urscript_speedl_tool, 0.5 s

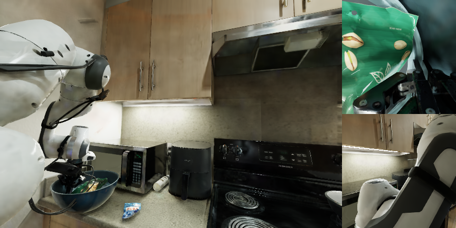R -513 361 737, -19 97 14, -98 -19 -4, 8. Camera 424, 0 -7 100, 100 -3 0

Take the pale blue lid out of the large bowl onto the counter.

speedl(in_tool([-0.006, 0.007, -0.025, 0.14, 0.02, 0.02]), a=5)
rq_move(254)
